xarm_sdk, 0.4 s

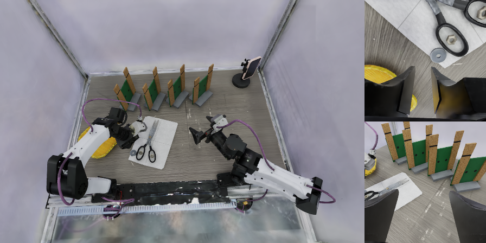R 208 -137 242, 86 50 1, 50 -86 0, 87. L 226 221 64, 9 -29 -95, -92 -39 3, 27. Camera -154 -35 977, 46 -3 -89, -11 -99 -2
right.set_servo_cartesian([208.1, -136.7, 241.6, -9.9, -89.4, -139.8])
right.set_gripper_position(850)
left.set_servo_cartesian([225.8, 220.7, 63.8, 178.4, -17.8, -66.8])
left.set_gripper_position(264)

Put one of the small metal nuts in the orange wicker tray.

right.set_servo_cartesian([208.2, -136.7, 241.8, -10.8, -89.3, -138.9])
left.set_servo_cartesian([196.3, 164.7, 65.4, 179.4, -20.8, -74.8])
left.set_gripper_position(260)
